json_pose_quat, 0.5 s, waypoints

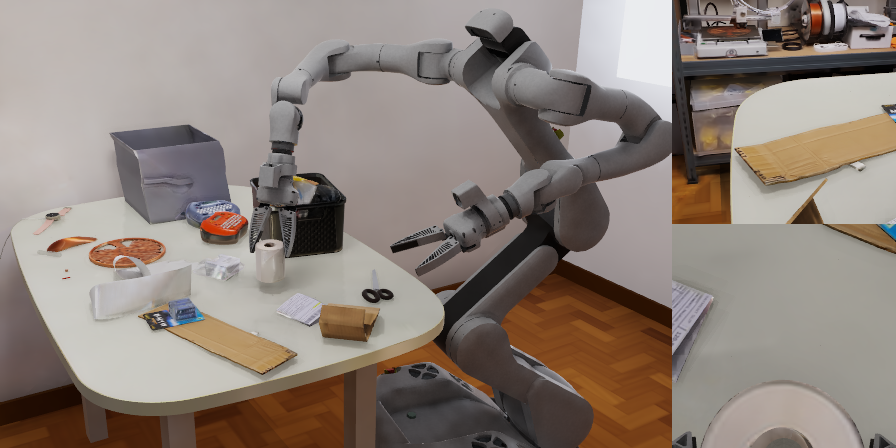R 549 -89 106, 24 32 -91, 81 -59 1, 82. L 339 257 186, 93 -1 -36, -1 -100 0, 119. Camera 1025 1683 841, -32 -88 -34, -94 34 0
{"right": {"position": [0.549, -0.089, 0.106], "rotation": [0.091, -0.872, -0.444, -0.186], "gripper": 0.082}, "left": {"position": [0.339, 0.257, 0.186], "rotation": [0.005, 0.826, -0.004, 0.564], "gripper": 0.119}}

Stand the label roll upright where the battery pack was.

{"right": {"position": [0.518, -0.096, 0.123], "rotation": [0.092, -0.871, -0.443, -0.190], "gripper": 0.061}, "left": {"gripper": 0.120}}
